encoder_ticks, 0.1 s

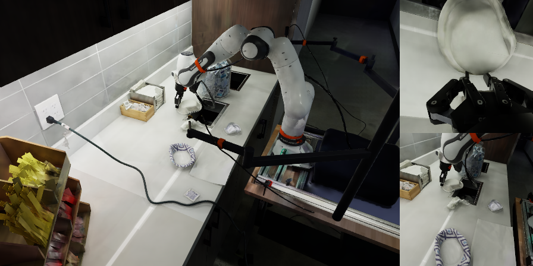R joints 2 31 -4 -106 8 148 -24, 689 -17 19, 17 4 -98, -27 96 -1, 40. Camera -102 1189 928, 37 -70 -62, -88 -48 2
2073,2398,1999,841,2140,3729,1776,40

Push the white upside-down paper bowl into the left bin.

2094,2317,1970,703,2151,3784,1862,40
